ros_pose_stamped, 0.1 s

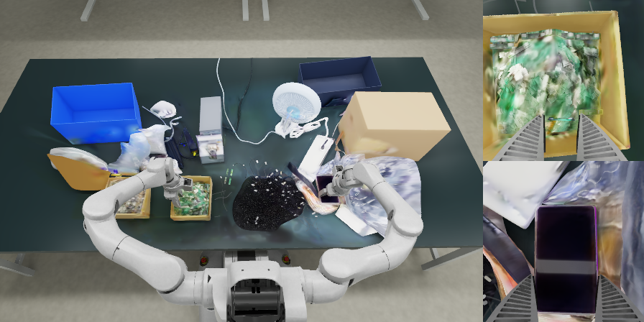R 509 -424 39, 21 0 -98, 2 -100 1, 89. L 471 328 62, 0 -3 -100, -100 5 0, 47. Camera -126 37 1401, 52 -1 -85, -1 -100 1
right_pose: {position: {x: 0.5087, y: -0.4236, z: 0.0392}, orientation: {x: 0.994, y: 0.011, z: 0.104, w: 0.003}}
right_gripper: {position: 0.0890}
left_pose: {position: {x: 0.4714, y: 0.3275, z: 0.0625}, orientation: {x: 0.691, y: -0.723, z: 0.011, w: 0.013}}
left_gripper: {position: 0.0472}

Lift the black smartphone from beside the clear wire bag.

right_pose: {position: {x: 0.5074, y: -0.4244, z: 0.0393}, orientation: {x: 0.995, y: 0.011, z: 0.103, w: 0.004}}
right_gripper: {position: 0.0756}
left_gripper: {position: 0.0481}
